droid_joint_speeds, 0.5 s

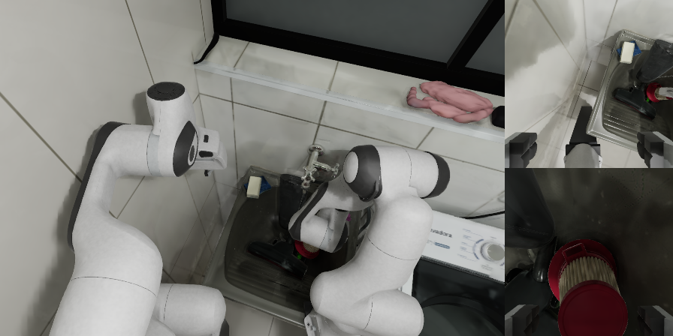R joints -16 31 17 -162 21 190 35, 302 -231 -25, -5 9 -100, -23 -97 -7, 77. L joints -3 -44 -2 -142 -1 97 41, 316 199 452, 0 1 -100, -1 -100 -1, 78. Camera -108 49 1107, 55 -2 -83, -2 -100 1

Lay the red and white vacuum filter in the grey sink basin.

[-0.10, -0.91, -0.01, -0.20, -0.04, -0.72, 0.00, 0.01, 0.00, 0.00, 0.00, 0.00, 0.00, 0.00, 0.00, 0.00]
